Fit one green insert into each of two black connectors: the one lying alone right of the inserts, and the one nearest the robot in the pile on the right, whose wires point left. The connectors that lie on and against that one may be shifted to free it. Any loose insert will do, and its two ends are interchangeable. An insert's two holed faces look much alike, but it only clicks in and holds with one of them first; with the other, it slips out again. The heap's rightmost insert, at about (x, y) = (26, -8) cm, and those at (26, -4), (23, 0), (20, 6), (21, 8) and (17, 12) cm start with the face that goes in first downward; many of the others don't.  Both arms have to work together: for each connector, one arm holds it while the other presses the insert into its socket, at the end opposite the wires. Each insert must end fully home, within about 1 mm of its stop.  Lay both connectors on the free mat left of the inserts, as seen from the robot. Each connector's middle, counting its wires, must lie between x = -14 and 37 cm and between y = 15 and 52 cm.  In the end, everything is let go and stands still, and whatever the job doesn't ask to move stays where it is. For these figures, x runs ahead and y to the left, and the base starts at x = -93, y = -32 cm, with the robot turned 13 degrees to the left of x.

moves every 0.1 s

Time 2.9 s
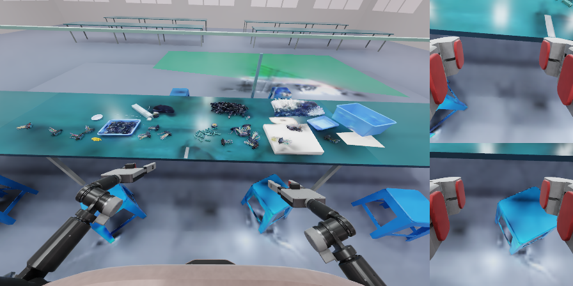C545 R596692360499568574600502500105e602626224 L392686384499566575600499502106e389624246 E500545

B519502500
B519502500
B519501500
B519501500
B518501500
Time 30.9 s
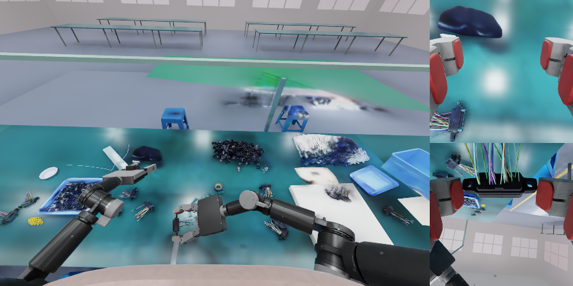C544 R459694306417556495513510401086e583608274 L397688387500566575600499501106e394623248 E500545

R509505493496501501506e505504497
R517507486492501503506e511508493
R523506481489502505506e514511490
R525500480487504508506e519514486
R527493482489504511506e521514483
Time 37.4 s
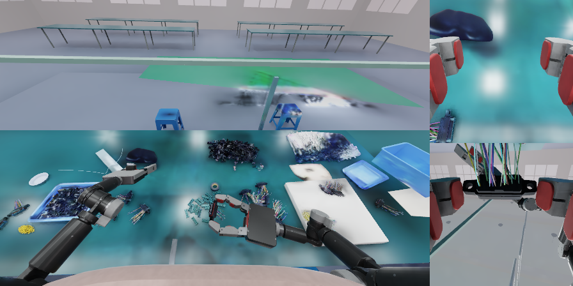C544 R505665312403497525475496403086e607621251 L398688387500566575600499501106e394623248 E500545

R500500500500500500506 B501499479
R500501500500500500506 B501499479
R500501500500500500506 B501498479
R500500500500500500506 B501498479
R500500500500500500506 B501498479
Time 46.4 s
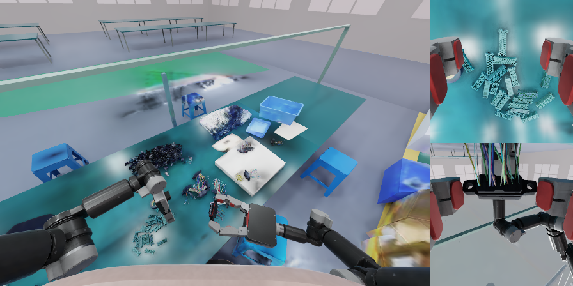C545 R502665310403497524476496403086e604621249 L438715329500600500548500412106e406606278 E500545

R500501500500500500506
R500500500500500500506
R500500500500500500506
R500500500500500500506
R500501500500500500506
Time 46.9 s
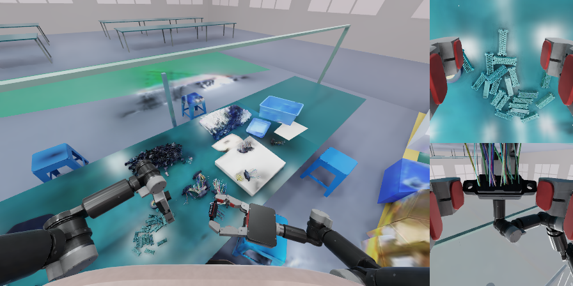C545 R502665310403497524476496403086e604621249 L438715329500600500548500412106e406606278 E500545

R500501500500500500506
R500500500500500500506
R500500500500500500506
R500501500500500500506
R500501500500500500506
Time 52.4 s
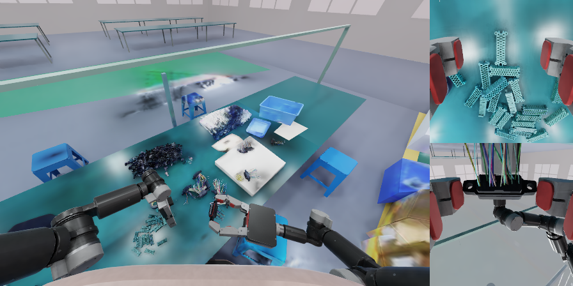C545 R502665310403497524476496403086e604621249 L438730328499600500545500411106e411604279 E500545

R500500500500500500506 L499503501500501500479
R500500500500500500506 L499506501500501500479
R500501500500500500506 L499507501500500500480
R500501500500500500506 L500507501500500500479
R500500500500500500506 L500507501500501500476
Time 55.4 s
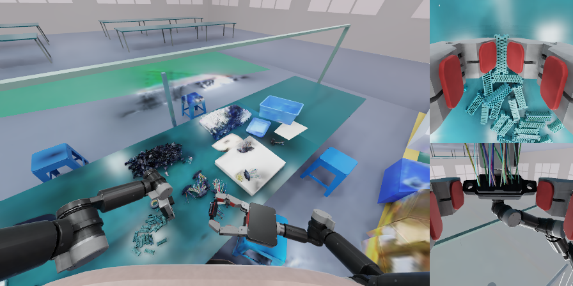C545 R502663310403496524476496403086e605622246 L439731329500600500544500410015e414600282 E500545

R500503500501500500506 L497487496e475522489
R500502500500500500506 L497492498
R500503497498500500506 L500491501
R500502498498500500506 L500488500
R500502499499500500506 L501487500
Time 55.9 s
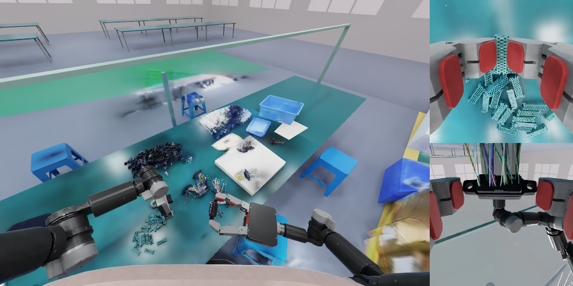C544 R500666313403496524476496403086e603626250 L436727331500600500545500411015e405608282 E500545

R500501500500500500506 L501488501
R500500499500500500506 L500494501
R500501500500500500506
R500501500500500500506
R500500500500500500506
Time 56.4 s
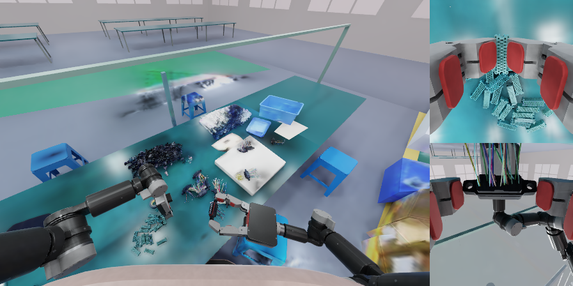C544 R500666313403497524476496403086e603626250 L435725332500600500545500410015e404609282 E500545

R500500500500500500506
R500501500500500500506
R500501500500500500506
R500500500500500500506
R500500500500500500506
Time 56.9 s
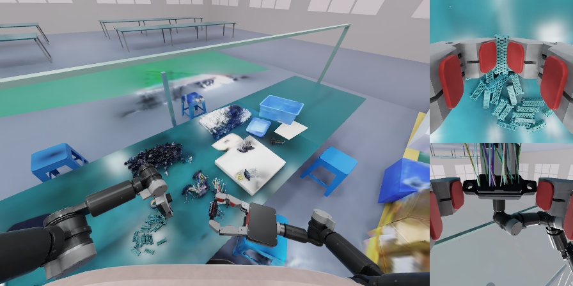C544 R500666313403496524476496403086e603626250 L435725332500600500545500410015e404609282 E500545

R500501500500500500506
R500501500500500500506
R500500500500500500506
R500501500500500500506
R500501501500500500506
R500500500500500500506
R500500500500500500506
R500501500500500500506
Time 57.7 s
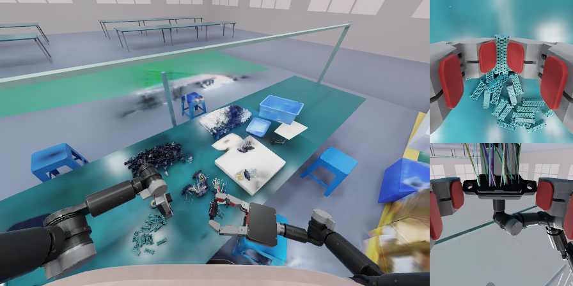C544 R500666313403496524476496403086e603626250 L435725332500600500545500410015e403609282 E500545

R500501500500500500506
R500500500500500500506
R500500500500500500506
R500501500500500500506 L503499499500498499500e498502499
R500501500500500500506 L513495498499493495500e495501500
R500501500500500500506 L525488498498488490500e491500501
R500501500500500500506 L536480498496482487500e487498502
R500500500500500500506 L544471498494479484500e486497504
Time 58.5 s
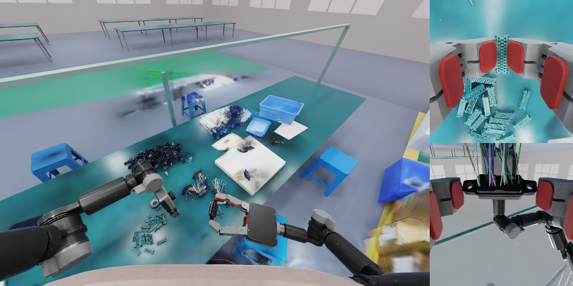C544 R500667313403497524476496403086e603626250 L448718330517599497563487423015e399608282 E500545

R500500500500500500506 L551460498493477481500e482497503
R500501500500500500506 L554450496491476480500e479496502
R500501500500500500506 L554441494489479480500e481495503
R500501500500500500506 L550433491487481480500e480494503
R500500500500500500506 L545431487486484481500e480494502
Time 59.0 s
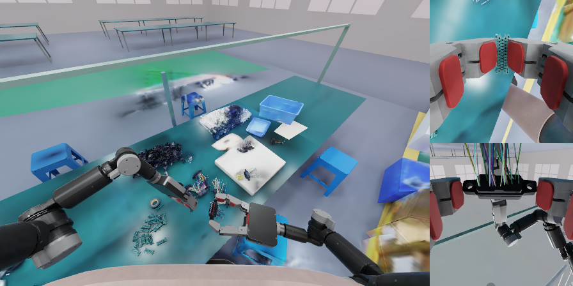C544 R500667313403497524476496403086e603626250 L475691327551586492576451457015e390606284 E500545

R500500500500500500506 L538432484486487483500e481494501
R500501500500500500506 L529436483488490486500e483495500
R500501500500500500506 L521446482490493489500e485496499
R500500500500500500506 L514460485492496492500e490497500
R500500500500500500506 L507478492495498496500e495498500
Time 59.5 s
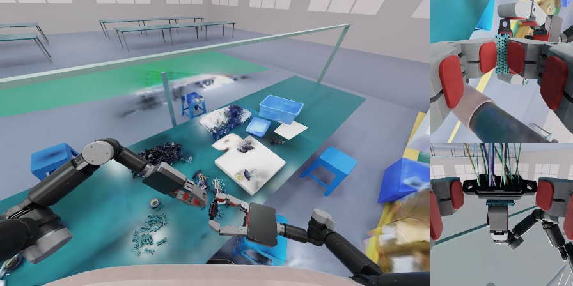C544 R500667313403497524476496403086e603626250 L490659318572568486566427483015e382603284 E500545

R500501500500500500506 L503492498e498499500
R500501500500500500506
R500500500500500500506
R500500500500500500506
R500501500500500500506
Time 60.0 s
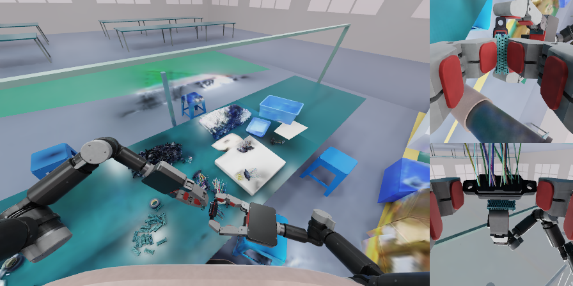C544 R500666313403496524476496403086e603626250 L490657317573567485565426485015e382603284 E500545

R500501500500500500506
R500500500500500500506
R500500500500500500506
R500501500500500500506
R500501500500500500506
R500500500500500500506 L503504499e501503499
R500501499500500500506 L509511498501501500500e505506498
R499501500500500500506 L509512498e506506497
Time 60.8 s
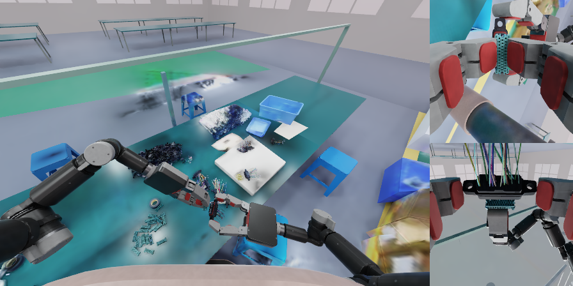C544 R500666313403496524476496403086e603626250 L492659317573567486565426484015e383603284 E500545

R500501500500500500506 L505506498e503504498
R500500500500500500506 L501502500
R500500500500500500506
R500501500500500500506
R500501500500500500506
R500500500500500500506
R500500500500500500506
R500501500500500500506
R500501500500500500506
R500500500500500500506
R500500500500500500506
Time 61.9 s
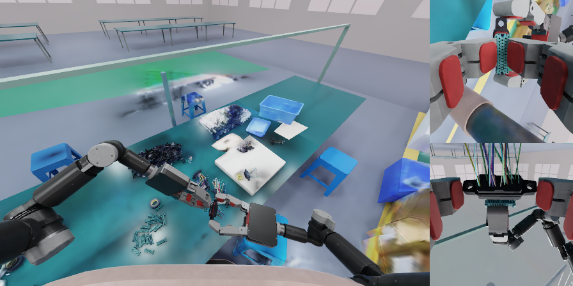C544 R500666313403496524476496403086e603626250 L493660317573567485565426484015e384604284 E500545

R500501500500500500506
R500501500500500500506
R500500500500500500506
R500500500500500500506
R500501500500500500506
R500501500500500500506
R500500500500500500506 L502502499e500502498
R500501500500500500506 L505506498e502504498
R500501500500500500506 L505506498e502504498
R500500500500500500506 L502503499e501503498
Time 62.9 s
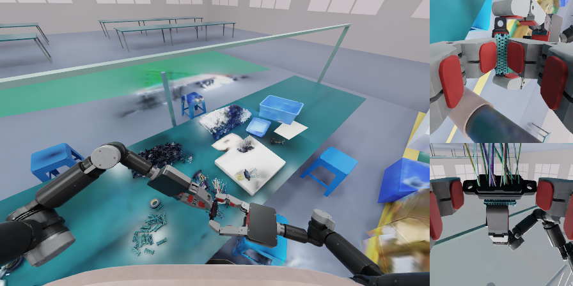C544 R500666313403496524476496403086e603626250 L495662316573567485565426483015e385605284 E500545

R500500500500500500506
R500501500500500500506
R500501500500500500506
R500500500500500500506
R500500500500500500506
R500500500500500500506
R500501500500500500506
R500501500500500500506
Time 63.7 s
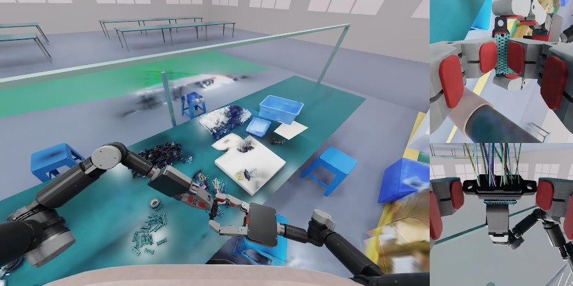C544 R500666313403496524476496403086e603626249 L495662316573567485565426483015e385605284 E500545

R500501500500500500506
R500501500500500500506
R500500500500500500506
R500500500500500500506 L500501500e499502499
R500501500500500500506 L501503500e500502498
R500501500500500500506 L501503500e499502498
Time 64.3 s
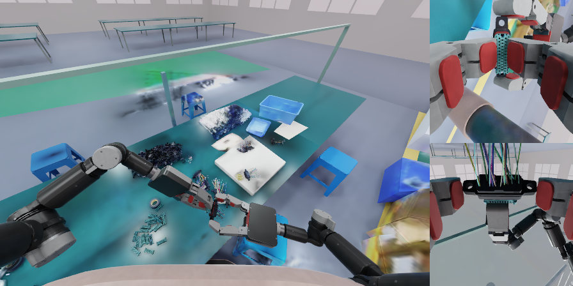C544 R500666313403496524476496403086e603626249 L495662316573567485565426483015e385605283 E500545

R500500500500500500506 Le499502498
R500500500500500500506
R499501500500500500506
R500501500500500500506
R500500500500500500506
R500501500500500500506
R500501500500500500506 L501502499e500502498
R500501500500500500506 L504505499e502503498
R500500500500500500506 L505505499e502503498
R500500500500500500506 L502503499e500502499
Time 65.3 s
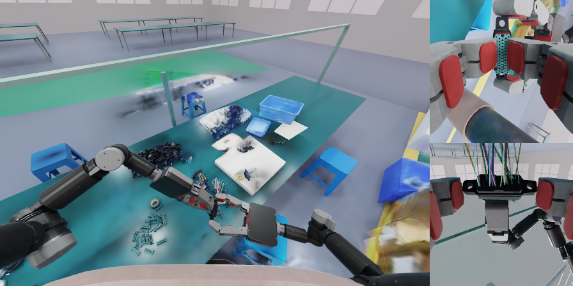C544 R500666313403497524476496403086e603626249 L496664316573567485565426483015e386606283 E500545

R500501500500500500506
R500501500500500500506
R500500500500500500506
R500500500500500500506
R500501500500500500506
R500501500500500500506
R500500500500500500506
R500501500500500500506
R500500500500500500506
R500500500500500500506
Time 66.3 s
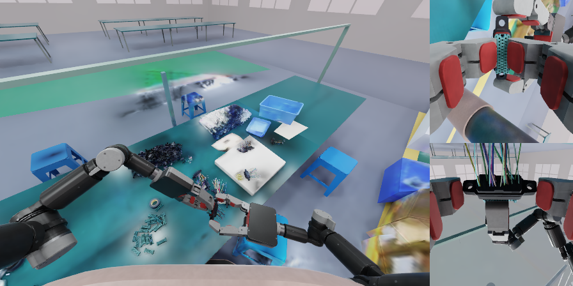C544 R500666313403497524476496403086e603626249 L497664316573567485565426483015e386606283 E500545

R500501500500500500506
R500501500500500500506
R500500500500500500506
R500500500500500500506
R500501500500500500506
R500501500500500500506
R500500500500500500506
R500500500500500500506
R500501500500500500506
R500501500500500500506 L502501500
R500500500500500500506 L503503499
R500501500500500500506 L502502499
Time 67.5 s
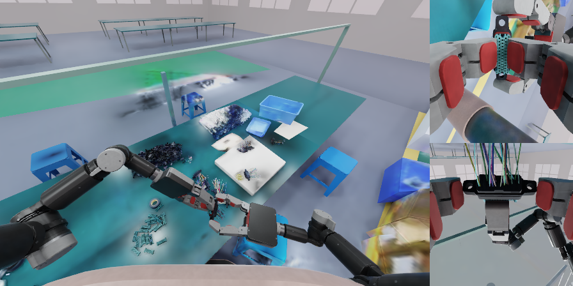C544 R500667313403497524476496403086e603626249 L497664316573567486565426483015e387606283 E500545

R500501500500500500506
R500500500500500500506 L498499501501500500517
R500500500500500500506 L496497501501500500517
R500501500500500500506 L495496501500500500535
R500501500500500500506 L495495502500500500529
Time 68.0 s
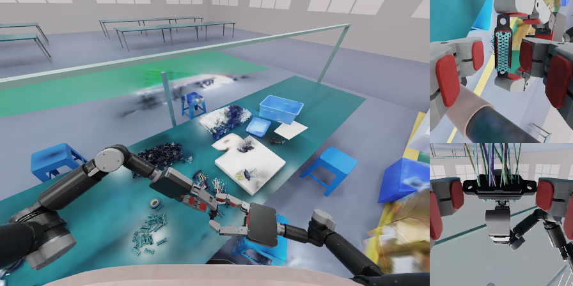C544 R500667313403497524476496403086e603626249 L496664316572567486565426483056e386606283 E500545

R500500500500500500506 L494495502500500500540
R500500500500500500506 L493495502500500500540
R499501500500500500506 L494495501500500500525
R500501500500500500506 L496496501500500500509
R500500500500500500506 L497498501
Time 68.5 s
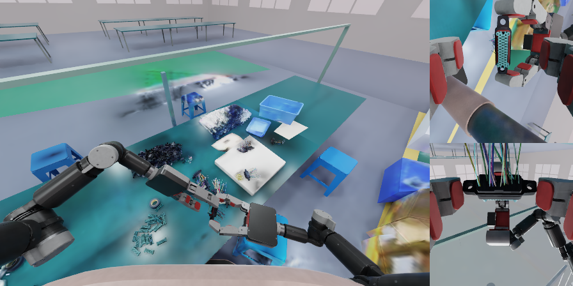C544 R500667313403497524476496403086e603626249 L493661316572567485565426483106e384605283 E500545

R500501500500500500506
R500501500500500500506
R500500500500500500506
R500500500500500500506
R500501500500500500506
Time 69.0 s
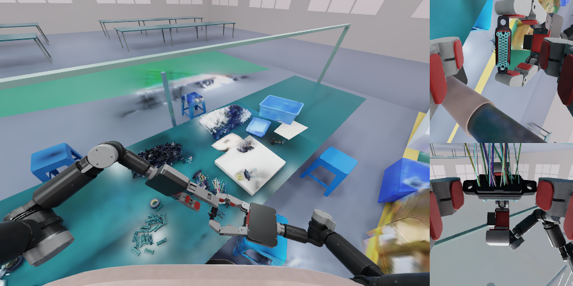C544 R500667313403497524476496403086e603626249 L493661316572567486565426483106e384604284 E500545

R500501500500500500506
R500500500500500500506 L499501504505505499500
R500500500500500500506 L498502508511510498500
R500501500500500500506 L498502509512511497500
R500501500500500500506 L498502509512511498500
R500500500500500500506 L498502509512511498500
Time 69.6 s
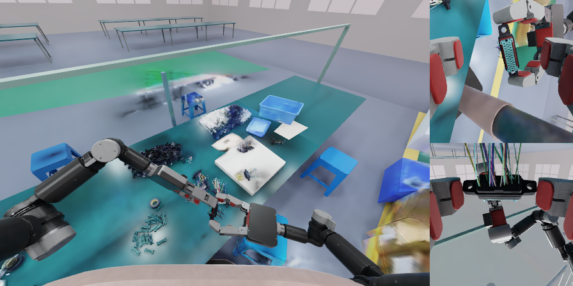C544 R500667313403497524476496403086e603626249 L491662320572568486558429460106e384602285 E500545

R500500500500500500506 L498502509512512498500
R500501500500500500506 L498502509512511498500
R500501500500500500506 L499501508511510498500
R500500500500500500506 L499502505506506499500
R500501500500500500506 L499502504506506499500
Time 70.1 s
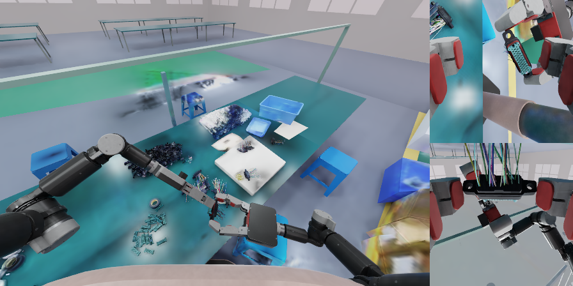C544 R500667313403497524476496403086e603626249 L490663324572568485545439435106e386599288 E500545

R500501500500500500506 L499502505509508498500
R500500500500500500506 L500502505507507499500
R500500500500500500506 L500502505506506499500
R500501500500500500506 L500502505507506498500
R500501500500500500506 L500503505507506499500
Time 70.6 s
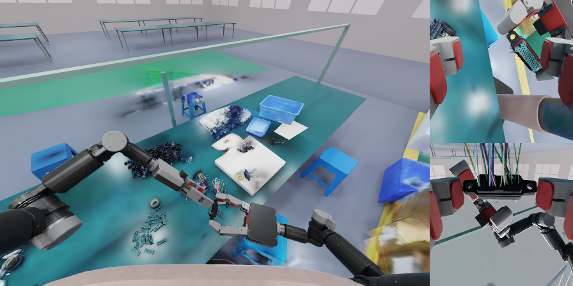C544 R500667313403497524476496403086e603626249 L490664327572568485534448422106e387598289 E500545

R500500500500500500506 L500502503505505499500
R500500500500500500506 L500501503504505499500
R500501500500500500506 L500501503505505499500
R500501500500500500506 L500501503505504499500
R500500500500500500506 L500502503504503500500
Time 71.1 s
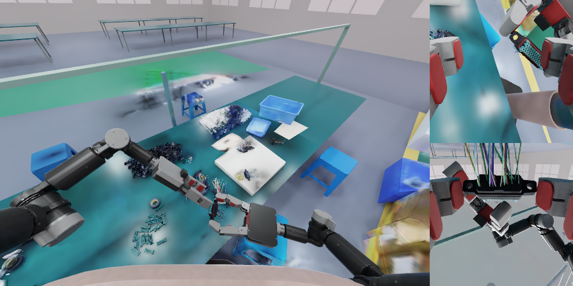C544 R500667313403497524476496403086e603626249 L490664328571568485526455415106e389596290 E500545

R500500500500500500506 L500502503503503500500
R500501500500500500506 L500501502503503499500
R500501500500500500506
R500500500500500500506 L500502501502502500500
R500500500500500500506 L501502502503503500500
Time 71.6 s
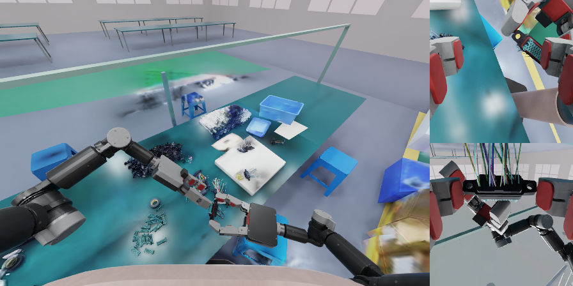C544 R500667313403497524476496403086e603626249 L490665329571569485522459411106e390596291 E500545

R500501500500500500506 L501502502503503500500
R500501500500500500506 L501502501502503499500
R500501500500500500506 L501502502502502499500
R500500500500500500506 L501501502503502500500
R500500500500500500506 L501502501503503500500
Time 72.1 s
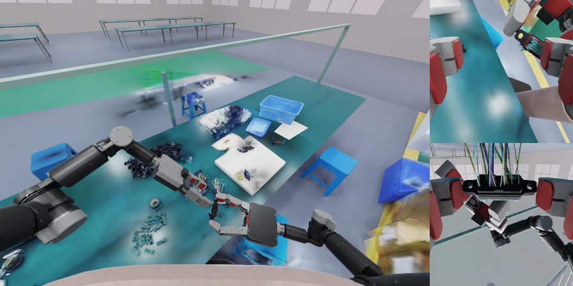C544 R500667314403497524476496403086e603626249 L490666330571569485518462409106e391595292 E500545

R500501500500500500506 L500502502503503499500
R500501500500500500506 L500501502503502499500
R500500500500500500506
R500500500500500500506
R500501500500500500506
